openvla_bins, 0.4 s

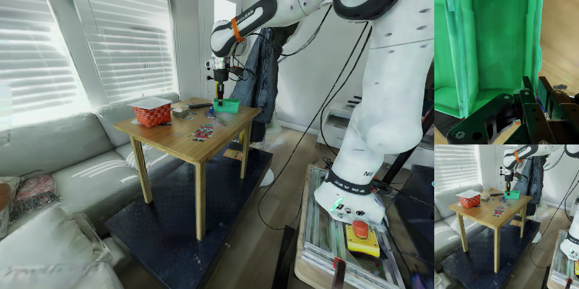R 18 -222 844, -1 86 51, -3 51 -86, 14. Camera 302, 1 -86 -52

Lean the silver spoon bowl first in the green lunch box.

128 107 115 128 133 131 115
